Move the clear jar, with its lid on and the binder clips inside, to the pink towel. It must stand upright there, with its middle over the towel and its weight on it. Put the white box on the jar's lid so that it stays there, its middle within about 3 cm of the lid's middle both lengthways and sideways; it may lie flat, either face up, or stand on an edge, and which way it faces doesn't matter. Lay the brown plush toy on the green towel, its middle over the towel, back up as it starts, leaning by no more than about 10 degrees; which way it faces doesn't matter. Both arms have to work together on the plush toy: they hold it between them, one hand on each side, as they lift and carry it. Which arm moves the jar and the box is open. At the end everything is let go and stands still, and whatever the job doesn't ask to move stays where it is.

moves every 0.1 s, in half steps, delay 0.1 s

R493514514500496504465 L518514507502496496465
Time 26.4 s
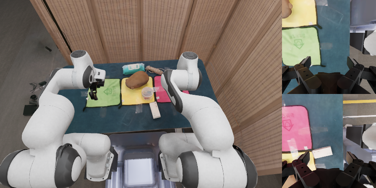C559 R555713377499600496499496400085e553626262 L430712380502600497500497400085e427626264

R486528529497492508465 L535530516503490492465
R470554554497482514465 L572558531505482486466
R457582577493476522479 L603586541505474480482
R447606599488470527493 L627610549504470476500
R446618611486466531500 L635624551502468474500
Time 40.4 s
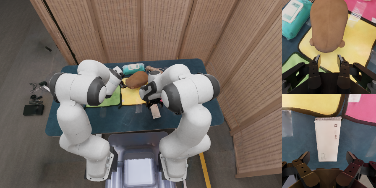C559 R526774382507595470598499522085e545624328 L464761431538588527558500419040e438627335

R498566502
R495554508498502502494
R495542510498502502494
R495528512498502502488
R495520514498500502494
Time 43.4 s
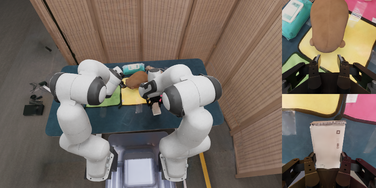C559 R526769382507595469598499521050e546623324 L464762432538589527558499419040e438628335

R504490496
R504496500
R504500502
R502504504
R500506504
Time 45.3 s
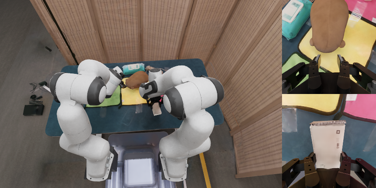C559 R526767382507595469598500522050e547622322 L464762432538589527558499419040e438628335

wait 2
R515496519500504500490
R527492540
R553484578500510500490
R575480607498514500490
R593476631498514500490
R602476645496514498490
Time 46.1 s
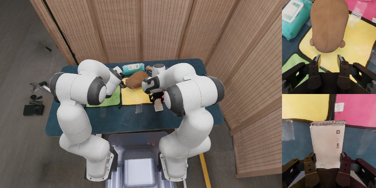C559 R532765392504595471599501515050e548623325 L464762432538589527558499419040e438628335

R604478649496514498490
R602478649496512496490
R600480649496512496490
R598478649496512496490
R593480641494510496490
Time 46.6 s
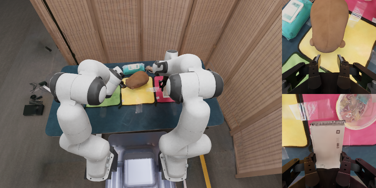C559 R550760418499596471600502502049e553630339 L464762432538589527558499419040e438628335

R585484632494510496490
R565506603496506496490
R545526575
R523538542
R509538519496496498490
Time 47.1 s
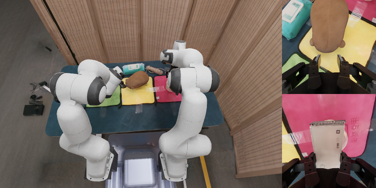C559 R563760438497595470600501494049e557639352 L464762432538589527558499419040e438628335

R504532506
R504526506
R504512506
R504510506
R504510506
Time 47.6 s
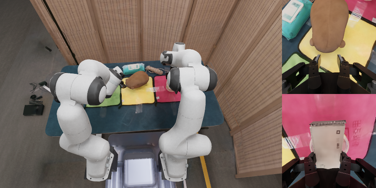C559 R564766439497595468600501493049e557643356 L464762432538589527558499419040e438628335

R504510506
R504510506
R504510506
R504510506
R504510506
R504510506502496498531
R504510506502496498531
R504510506502496498531
R504508506500496498525
R502502502500496498513
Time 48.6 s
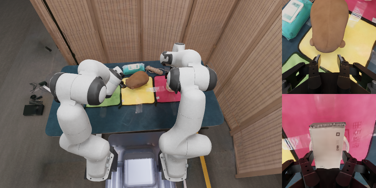C559 R564767439497595469600501494072e557644357 L464762432538589527558499419040e438628335

R502492502
R502486502
R500486500
R500490498
R498492494
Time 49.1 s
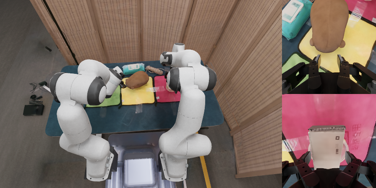C559 R564768441498595469600501495080e557645358 L464762432538589527558499419040e438628335

R499492492
R499494492
R499494492
R499472492 L498504498
R498452494 L494508498
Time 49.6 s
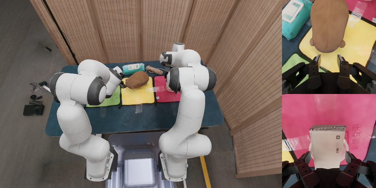C559 R564767440498595469600500496080e557644357 L464762432538589527558499419040e438628335

R479426509498512500500 L494508498
R458408525496522502500 L496508496
R418426555492548503460 L498508496
R382454580489570507460 L498508496
R359490599487584509461 L498508496
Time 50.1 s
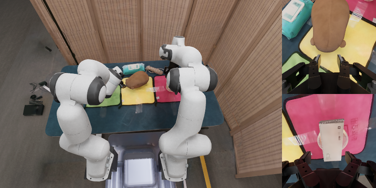C559 R558753442495594467599500484072e556642355 L464762432538588527559499419040e438628335

R350520612485588511475 L498508496
R354540618483592511489 L498508496
R358546619481594513500 L498506498
R374552610483582511500
R387554600485568511500
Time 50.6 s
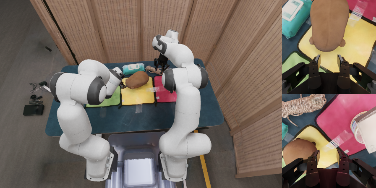C559 R532752458473591469576500435040e552653364 L463763431538589527559499419040e438628335

R416560580491544509500
R437564564495528508500
R463550546498516506500
R478534535498512506500
R486518527500510506500
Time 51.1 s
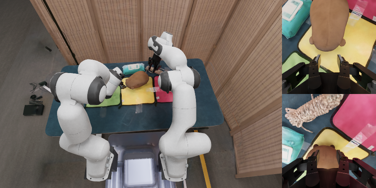C559 R520761468466589471562498422040e549666372 L463763431538589527558499419040e438628335

R491508521500510506500
R491504517500510506500
R491504515500510506500
R493508514500508506500
R497510510500506504500
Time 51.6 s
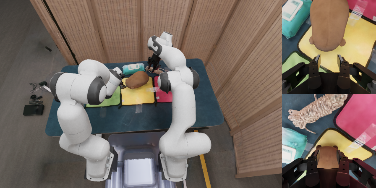C559 R518761470464589472560499420040e549669373 L463763431538589527558499419040e438628335

R502510506
R502506504
hold
R500496502
R498494500
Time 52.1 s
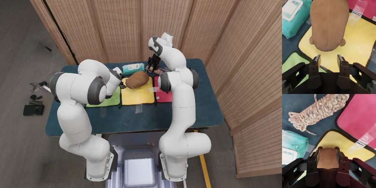C559 R518763471462588472558500419040e549671374 L463763431538589527558499419040e438628335

R498496500
R498498498
hold
hold
hold
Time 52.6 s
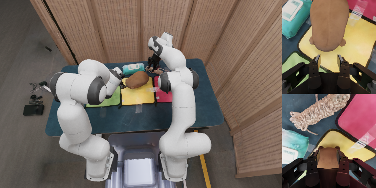C559 R518763471462588473558500419040e549670374 L463763431538589527558500419040e438628336

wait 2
R500498496
R500498496
R500498496
R502498496
R502498496
R505508484498508500500 L495510508500510500500
R510518473498518500500 L491520517500518500500
R504546468498516500500 L497548520500518500500
R496568468498510502500 L503576520498512500500
R486568469 L513588519498506502500
R478562474 L525586518
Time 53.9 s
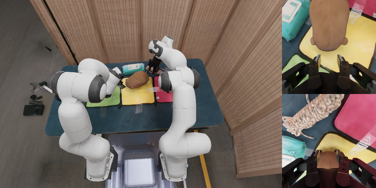C559 R519769468460588475552499415040e549668373 L462766433540588526553501415040e438630339

R471540480 L532564524
R465522484 L536538531
R463510483 L538518533
R459504481 L538508533
R459500477 L538506529
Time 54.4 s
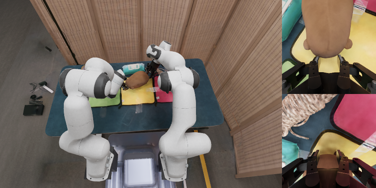C559 R514776464459588475551499414040e549667372 L468775436541588524551500414040e441636347

R460498475 L542508527
R464496475 L539510523
R466496476 L539508519
R466488476 L539498517
R466480476 L537486517
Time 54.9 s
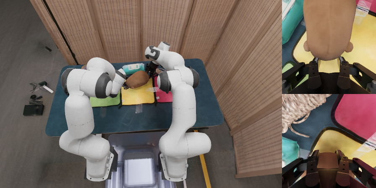C559 R512776464460589477550501414040e548665371 L469775438539588525553501415040e442636348

R463460477 L537464517
R464442475 L537444517
R464428473496496502500 L537426515
R466422470494496502500 L537412511
R466442466492494501500 L538424503498506496500
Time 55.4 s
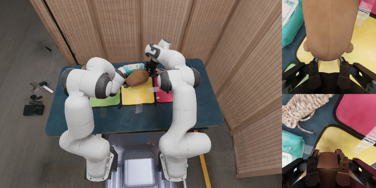C559 R512768466460589480549503413040e548662370 L468772440538589526554502416040e442636347

R467468460490494503500 L538442497498506496500
R465492457490492503500 L539460493496506496500
R465506459490492503500 L539472493496504498500
R465508461490492503500 L538478495496504498500
R464506463490492503500 L538476497496504498500
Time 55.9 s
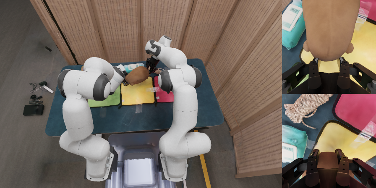C559 R513762465460590481549503413040e548658368 L468766441538589526553502415040e441633343

R464504465490492503500 L538474499
R464502467492492503500 L538474499
R464502467492492503500 L538474499
R439506460492492503500 L513470493
R413508454492492503500 L489466485
R380510444492492503500 L456464475
R354510438492494503500 L430458469498506498500
R340506433492494503500 L414458466500506496500
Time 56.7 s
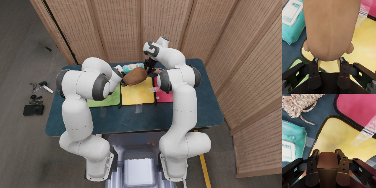C559 R507763464460589480549502413040e546658367 L463767438538589525554501416040e439632342

R338502429492494503500 L412458464500508496500
R340498429492494503500 L414460464500508496500
R346494429492494503500 L420462464500508496500
R348494431494496504500 L424466465500508496500
R350494432494496504500 L426468467498508496500
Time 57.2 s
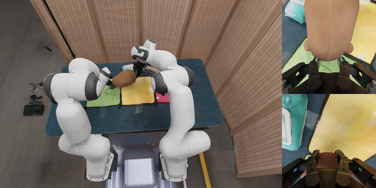C559 R483764457461590479550501413040e538657366 L439765432537589526555501416040e432628337

R350494432494496504500 L424470467498508496500
R350494432494496504500 L424470467498508496500
R348494431494494506500 L424470465498508496500
R348496433494494506500 L424472465498508496500
R348502435494494506500 L426476467498508494500
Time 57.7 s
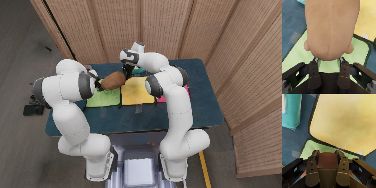C559 R462763450461590479550501413040e530657363 L417764426537589526554502416040e425627334

R348510439494496504500 L428482467498508494500
R369534451494496504500 L452504475498506494500
R388556462494496504500 L473526484498506496500
R418568474494494504500 L504538494496508496500
R439570486494494506500 L528550502496508494500
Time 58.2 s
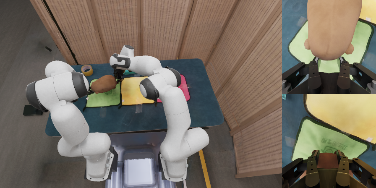C559 R445766443461590478550501413040e523659362 L399765419537589527554503416040e420627334

R450562493496496506500 L537550511496506494500
R454550497498496506500 L539548517496504494500
R454540497498494506500 L535544520498504494500
R452536497499494508500 L533544520498504496500
R452524497499494508500 L533532520498504496500
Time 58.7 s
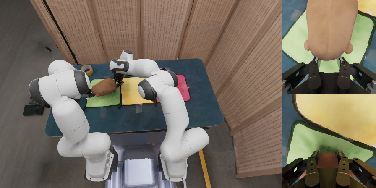C559 R444776442462590477549498413040e521665364 L399773418538589525553501415040e419630339

R452516495499494508500 L533522520498504496500
R456514495499492508500 L535512518498504496500
R456512495500492506500 L535510518500504496500
R456514493498492506500 L535510516500504494500
R456514493498492506500 L535510516500504494500
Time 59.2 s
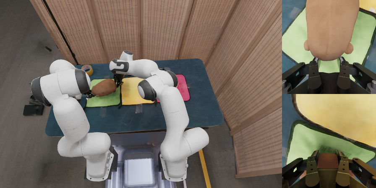C559 R443777442462589477549499413040e521666365 L399775418537589525553501415040e419631341

R456514493498492506500 L535510516498504494500
R459514491498492506500 L535508516498504496500
R459512491498492506500 L535508516498504496500
R459512491498492506500 L535508516498504496500
R478508502498492506500 L516510503498504496500
R499504516498492506500 L495512492498504496500
R518500527498492506500 L475514480498504496500
R535496539498492506500 L458514469498504496500
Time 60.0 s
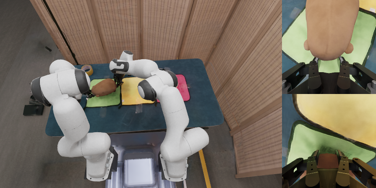C559 R444777442461589477549499413040e521666365 L398775418538589525553502415040e419631341

R535474539500494506500 L458490469
R528454534500494506500 L466466474
R518418525500492504500 L478424476496504498500
R513386517500492504500 L485386479496506498500
R507382511500492504540 L493374479496502498540
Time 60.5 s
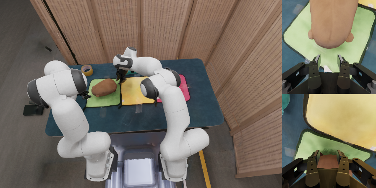C559 R450770448460589477549499413040e525664365 L391772415539588526552502415040e416630338

R508392507500494502540 L500380478496500498540
R508432505500496500540 L506420472494500498540
R506472500498496500533 L512460467492502499531
R506500498498498498521 L512492465490502499518
R506512498496498498510 L510508465488502501506
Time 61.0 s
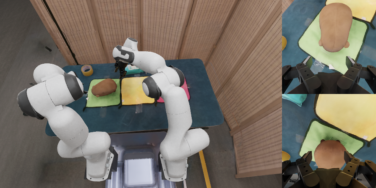C559 R450753449459588477551501414080e527657362 L389754417540587529552504415082e417624326

R506514498 L508510468488502501500
R504510500 L508508472488502501500
R504510502 L507504478492500499500
R504508504 L505498486
R502504506 L503496492
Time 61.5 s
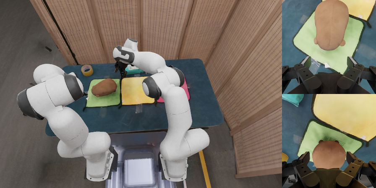C559 R451755448459588476551500414085e527658362 L390756414540588524552500414085e417624325

R499500508 L502494496
R497498508 L502494498
R497498508 L502496500
R498498506 L500498500
hold
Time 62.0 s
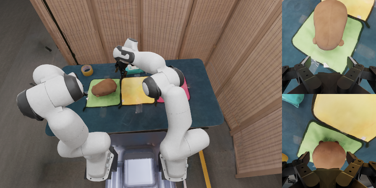C559 R451755449459588475551499414085e527658363 L391755413540588524552500415085e418623324

hold
hold
hold
hold
hold
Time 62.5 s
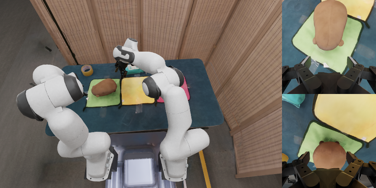C559 R451755449460588475551500414085e527659363 L391755413540588524552500415085e418623324

hold
hold
hold
hold
hold
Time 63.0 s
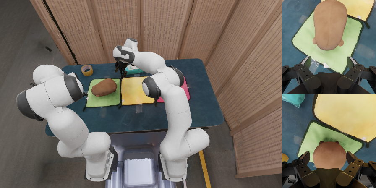C559 R451755449460588475551499414085e527659363 L391755413540588524552500415085e418623324

hold
hold
hold
hold
hold
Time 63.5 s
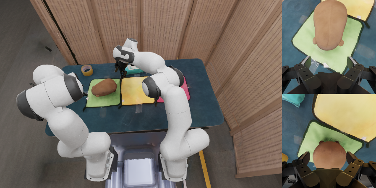C559 R450755449460588475551499414085e527659363 L391755413540588524552500415085e418623324

done
